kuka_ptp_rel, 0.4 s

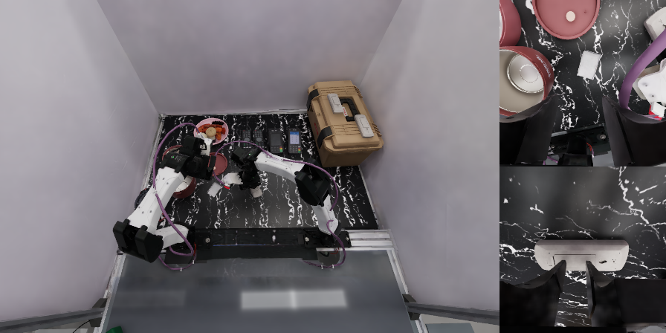R joints 52 120 95 -59 -11 -60, 251 21 44, -8 19 -98, 92 40 0, 25. L joints -19 68 67 -60 -2 -2, 240 227 181, 48 -12 -87, -26 -96 -1, 60. Camera -179 32 952, 50 0 -86, -1 -100 0

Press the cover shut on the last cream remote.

R: PTP_REL {A1 -0.03, A2 0.10, A3 -1.01, A4 0.27, A5 -0.11, A6 -0.03}
R: GRIP(23.9)
L: GRIP(60.3)
